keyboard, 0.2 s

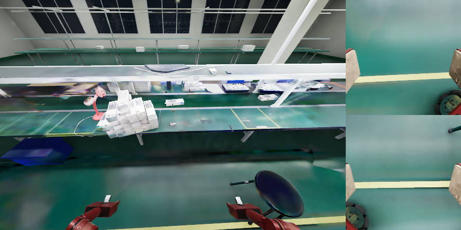R 409 877 70, 0 94 33, 100 -1 2, 74. L -405 870 80, 0 94 35, 100 1 -1, 74. Base. Camera 666, 0 68 74, 100 0 0

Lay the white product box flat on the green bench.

R> s1 L> r1 w1 B 0 0 0.1
